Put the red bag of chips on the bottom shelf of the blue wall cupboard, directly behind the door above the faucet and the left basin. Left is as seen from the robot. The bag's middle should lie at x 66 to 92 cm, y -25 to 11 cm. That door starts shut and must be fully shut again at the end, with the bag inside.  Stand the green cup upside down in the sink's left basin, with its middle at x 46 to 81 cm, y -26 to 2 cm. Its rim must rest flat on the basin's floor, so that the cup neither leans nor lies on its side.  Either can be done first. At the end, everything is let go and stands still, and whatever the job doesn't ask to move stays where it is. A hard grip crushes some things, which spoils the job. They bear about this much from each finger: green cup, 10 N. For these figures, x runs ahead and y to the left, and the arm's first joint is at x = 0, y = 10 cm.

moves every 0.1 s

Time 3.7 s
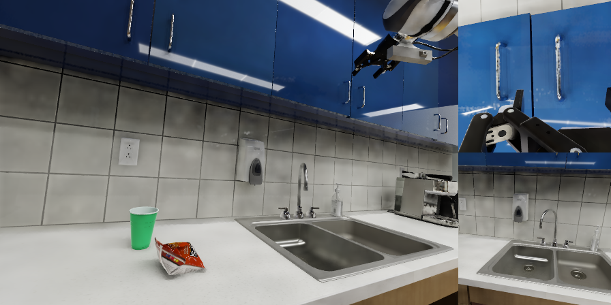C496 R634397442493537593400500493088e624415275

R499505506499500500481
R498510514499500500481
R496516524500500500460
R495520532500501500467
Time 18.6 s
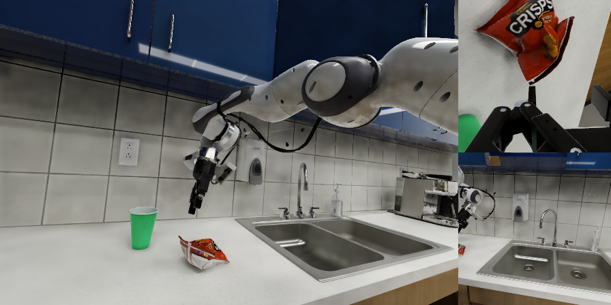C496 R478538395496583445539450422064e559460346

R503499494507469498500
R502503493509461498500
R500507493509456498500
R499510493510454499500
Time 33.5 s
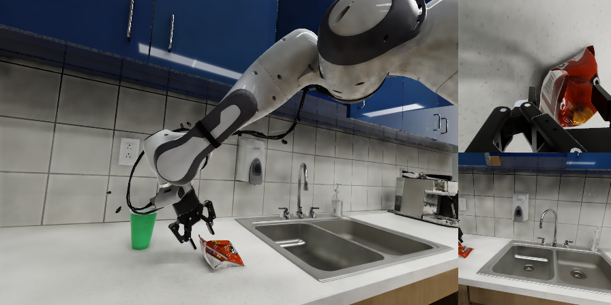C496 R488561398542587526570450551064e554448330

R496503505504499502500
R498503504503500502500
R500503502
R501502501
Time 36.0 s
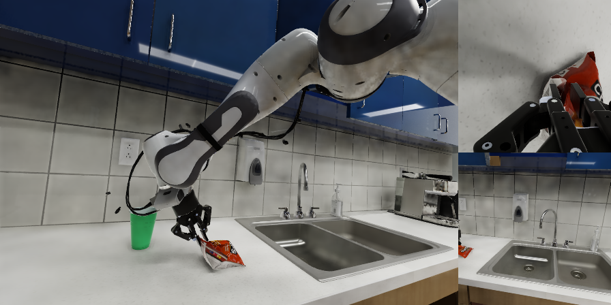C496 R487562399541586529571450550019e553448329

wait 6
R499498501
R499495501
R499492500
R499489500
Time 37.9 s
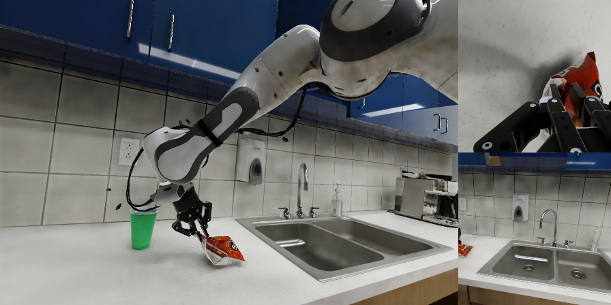C496 R487559400541586530571449549019e554447329

hold
hold
hold
hold
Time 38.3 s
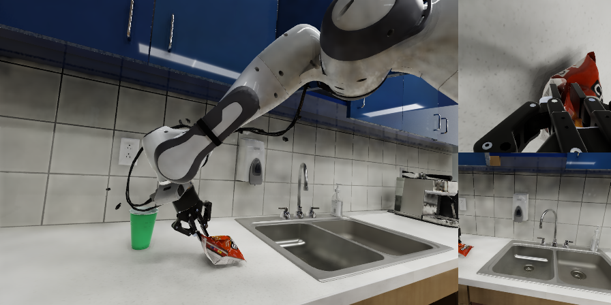C496 R487558399541586530570449550019e554446329

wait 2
R500491499
R500480499
R500463499
R500450500
R507446502503507507490
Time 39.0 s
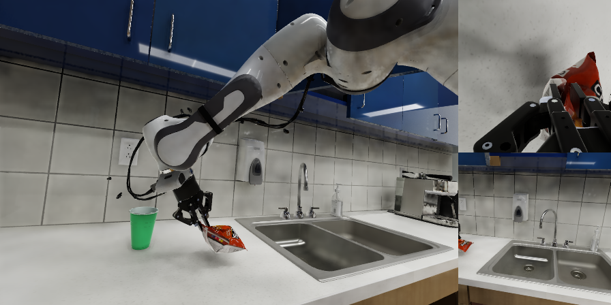C496 R487548400541586530570449549019e557443327

R514447504506513511490
R525458506509520517490
R534469505512525520490
R538480505514529523490
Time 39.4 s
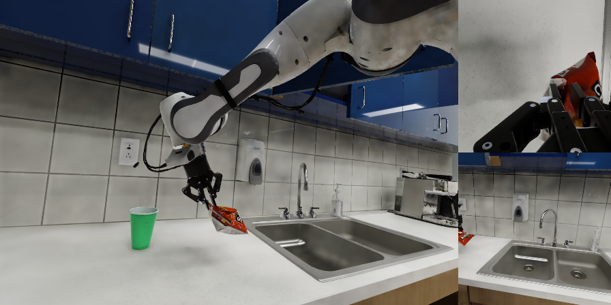C496 R492534403535588531584456531019e565433324

R541486505515530525490
R542489504516532526490
R543490504516532527490
R545490504516533528490
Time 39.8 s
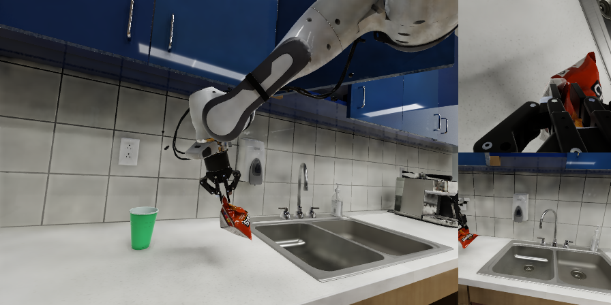C496 R503530407524590535597475497019e577424318

R546490504516533529490
R548490505516534529490
R549490505516534530490
R550489505515534530490
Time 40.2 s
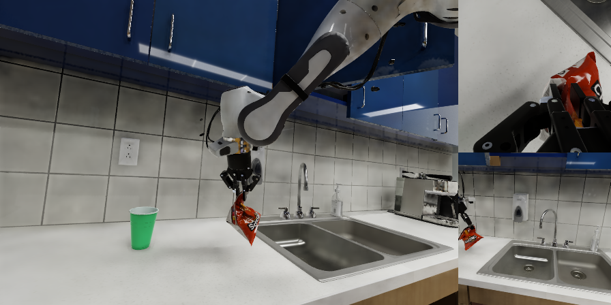C496 R517527410514590542592504462019e588418312

R551489504514534531490
R552488504513533533490
R553487504513533534490
R556485503512532535490
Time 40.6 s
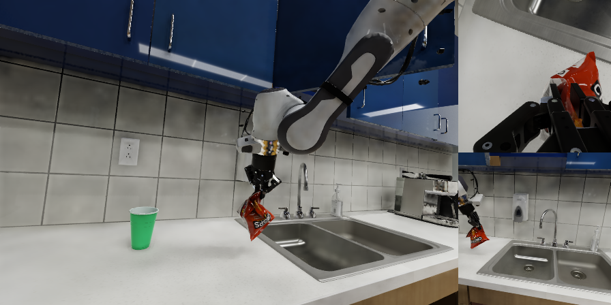C496 R533524415504586551569535437019e599414305

R557483501511531536490
R561480499509529538490
R564477498508528539490
R567473497506524540490
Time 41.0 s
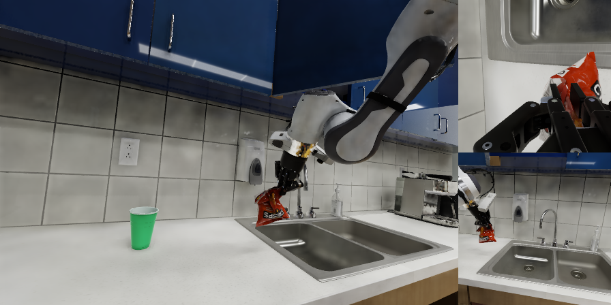C496 R553519418492580560531559426019e609413297

R568470496505521541490
R559470494503516537490
R550472492502512533490
R539472491501508529490
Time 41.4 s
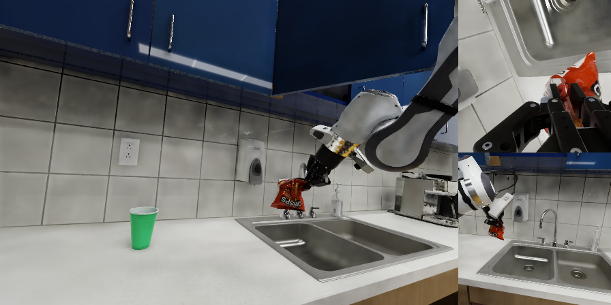C496 R574512419478573565496566425019e622414290

R533472491501504528490
R535467491500502529490
R539463491500501531490
R542459490497500533490
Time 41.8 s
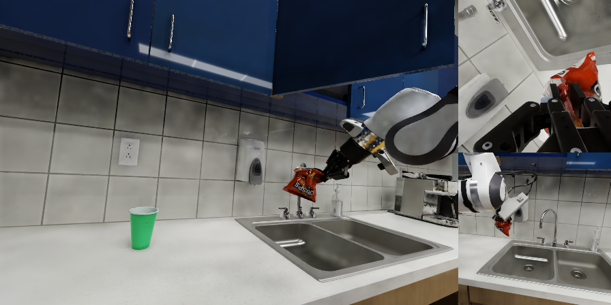C496 R589504420466565568476563426019e646423282

R542455488496498536490
R541446490494497539490e611632454
R543434494493497542490
R543423499491498545490
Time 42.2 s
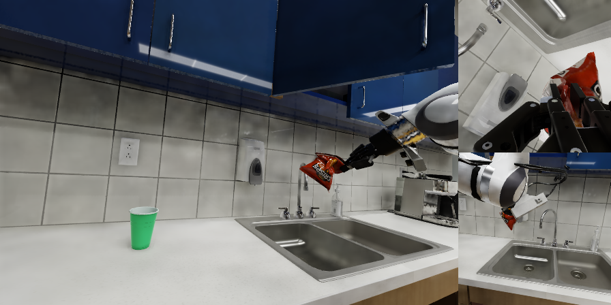C496 R605492418449558563455545423019e673449269

R543420502488499545490
R539422506483501544490
R536424510479502541490
R530425515474505538490
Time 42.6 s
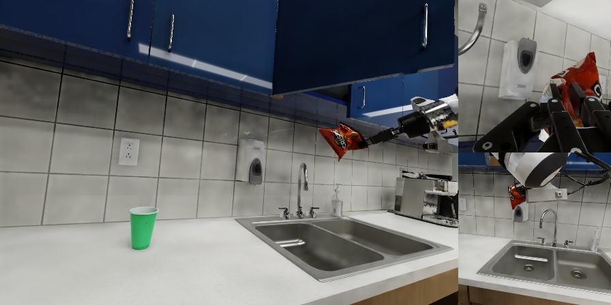C496 R618470417428541557441509419019e683470266

R527426519470508535490
R523428522467510532490
R521431524465511529490
R519434527463512527490
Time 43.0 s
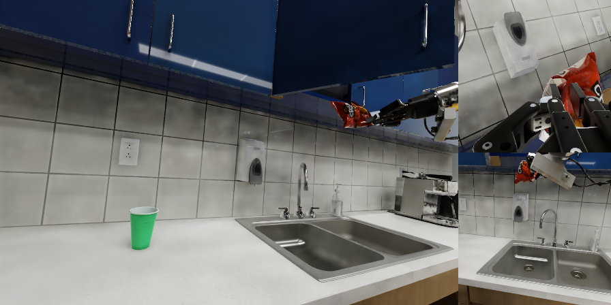C496 R625449419419529551441464428019e684468273

R517436529462513524490
R514436530460513523490
R512436531460514521490
R509435533459514520490e466434536
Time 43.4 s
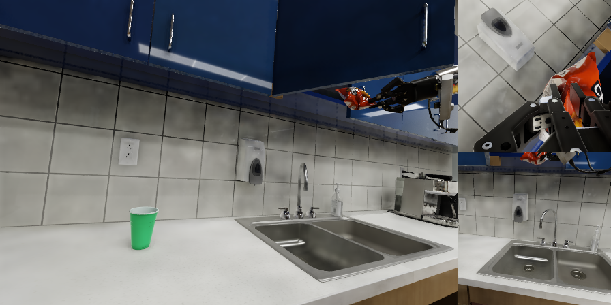C496 R628430424416525549451426454019e680457279

R508434533460514519490
R505436534461514517490
R504439534463514515490
R502445533468513512490
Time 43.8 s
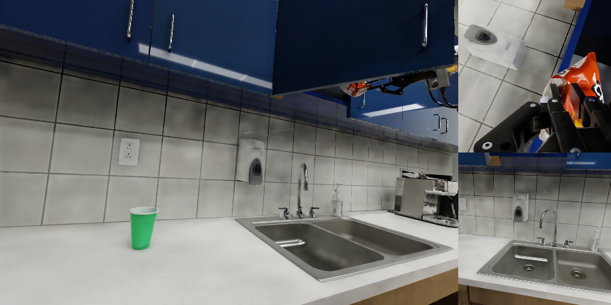C496 R629411428416526548465407489019e672444288

R501448532472512510490
R500455529478510507490
R499460527483508504490
R500472521489507502490
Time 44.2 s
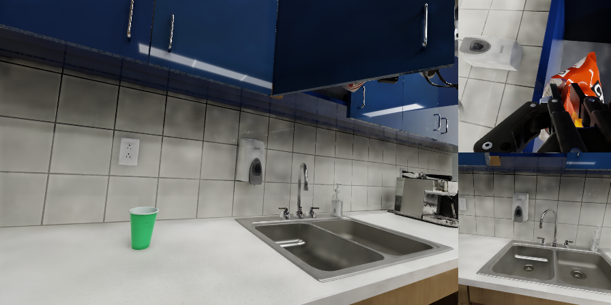C496 R628399434416528548473404509019e666436296

R501482517493505500490
R502490512495504499490
R503494510496504499490
R503495510496504500490
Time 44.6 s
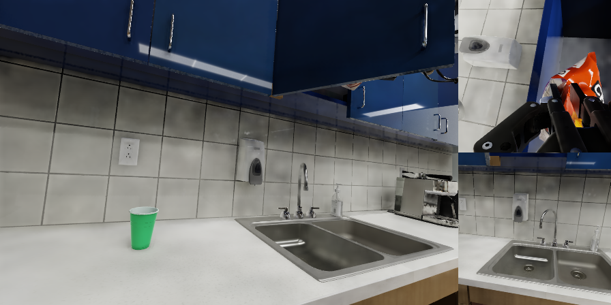C496 R628397435417529548474404512019e664434299

R501496510496503500490
R500496508497503499490
R499497506
R499498503
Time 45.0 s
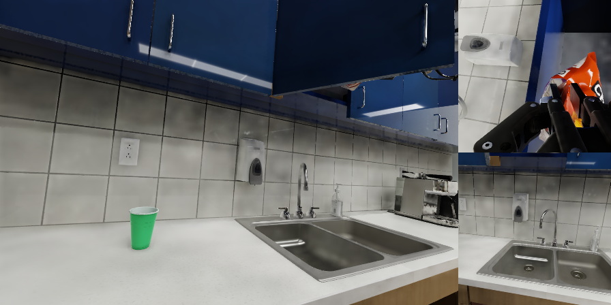C496 R628396437419530549474405515019e662433300

hold
hold
R502502499
R502502499
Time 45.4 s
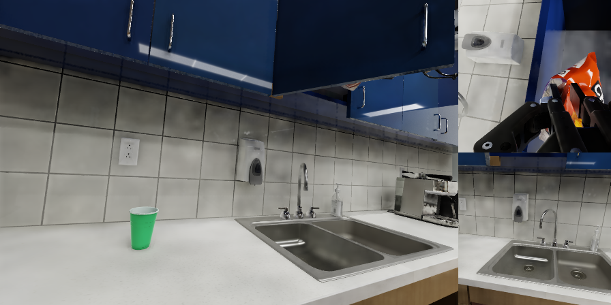C496 R628396438419531550473405516019e661432301

R501501498
hold
R499500498
R500500498
R500500498
R500500498
R490500509
R480500520
R466500538
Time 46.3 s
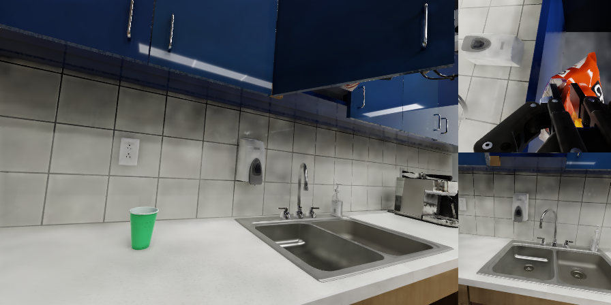C496 R626396439418531548473405516019e661432303

R457499554
R455500562
R456502562501503499490
R463505556501504499490
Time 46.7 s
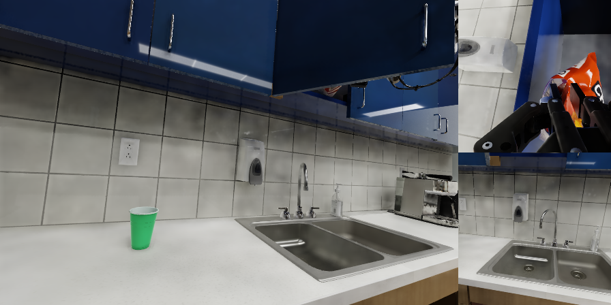C496 R611399453416529546475404515018e657433315

R470508551501505498490
R480506542501505498490
R486503535501505498490
R494499525501505498490
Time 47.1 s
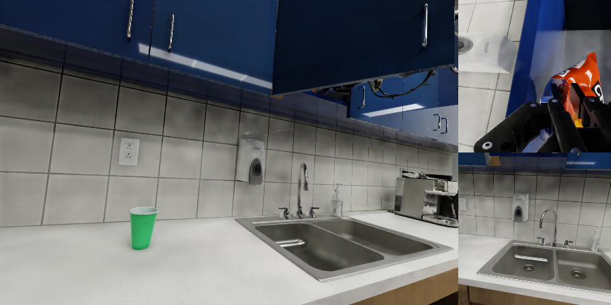C496 R603402463416529545475404515018e653434324

R500496517501505498490
R503495512501505498490
R505495510501505498490
R504496510501505498490
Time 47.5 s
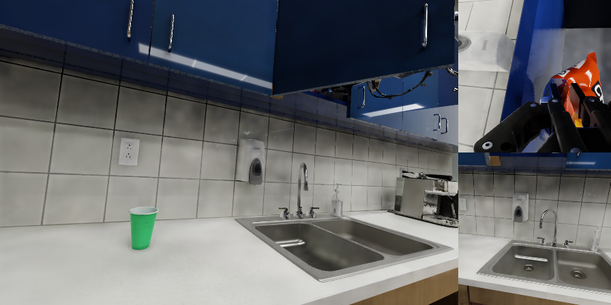C496 R603402465416529546475404515018e652434326

R503497510500505498490
R501497508500504498490
R499498506500503498490
R499498503
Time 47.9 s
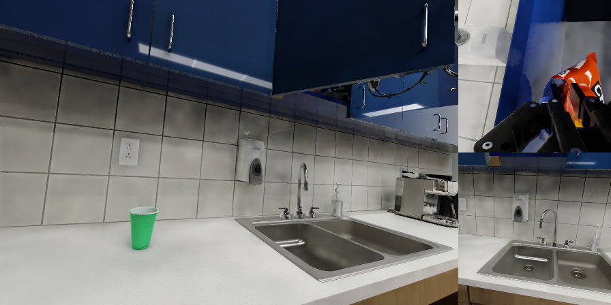C496 R603401467418530549474405515018e651434327

hold
hold
hold
R501502500
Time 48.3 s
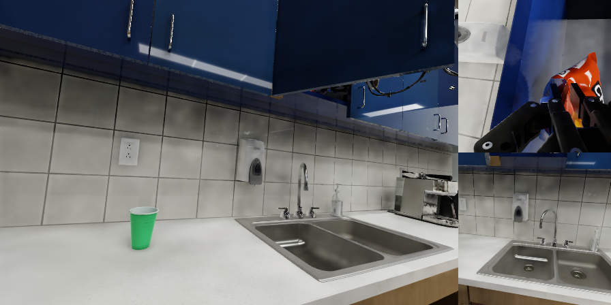C496 R603401467419531550473405516018e650434327

hold
hold
hold
hold
R499501499500499501526
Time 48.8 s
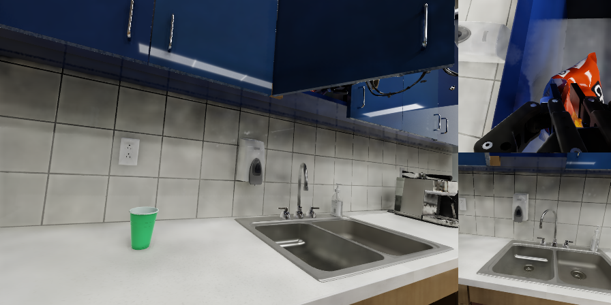C496 R603401467419531550473405516018e650434327

R499501499500499501526
R499501499500499501526
R499501499500499501517
R499501499500499501508
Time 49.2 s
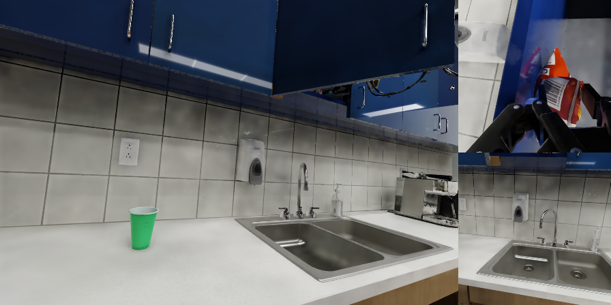C496 R603401467419531550473405516044e650434327

hold
hold
hold
hold
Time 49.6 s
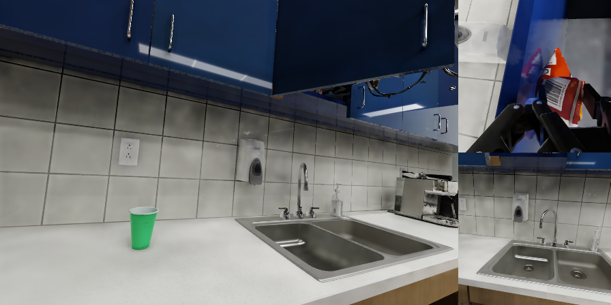C496 R603401467419531550474405516044e650434327

hold
R499498498
R499498498
R509495493
R520492487
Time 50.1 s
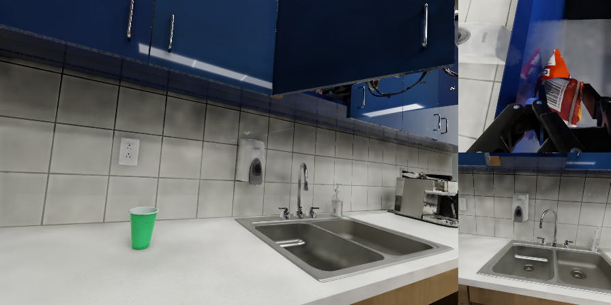C496 R604401467419530550474405516044e651434326

R538486476
R551481467
R556479462
R555478462
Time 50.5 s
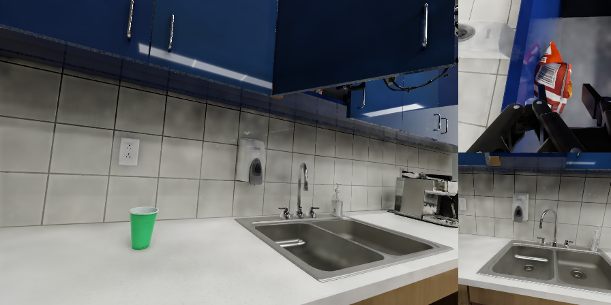C496 R618396459419530550475405516044e654434322

R536485473
R518491485
R504496493
R497499497
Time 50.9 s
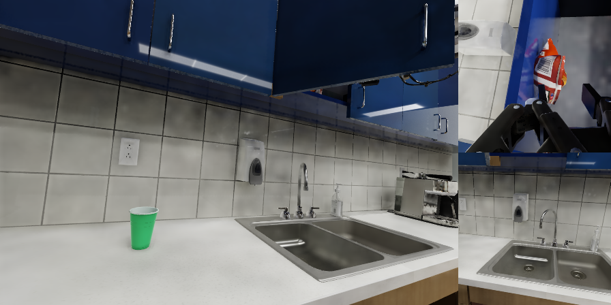C496 R625393455419530550475404516044e656434320

R497499497
R498499497
R500498498
R501498499
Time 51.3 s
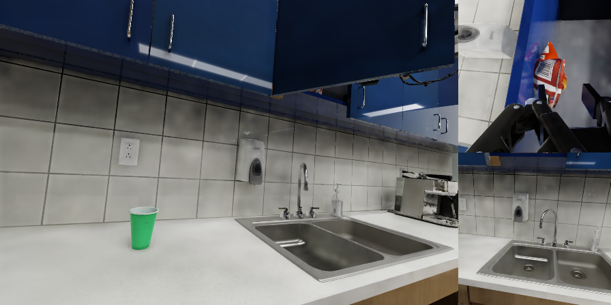C496 R624393454418530549474405516044e656434320

hold
hold
R502502502
R501502502
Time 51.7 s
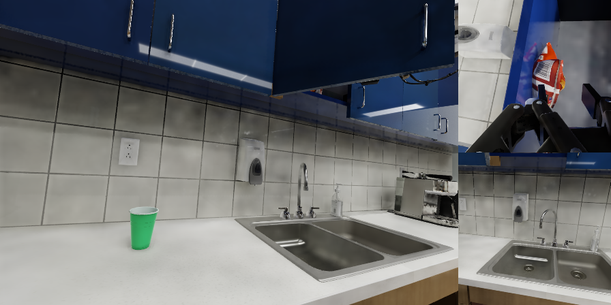C496 R624393454418530549474405515044e656434320

R501502501
hold
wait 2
R506503492498499498500
R512505483496497497500
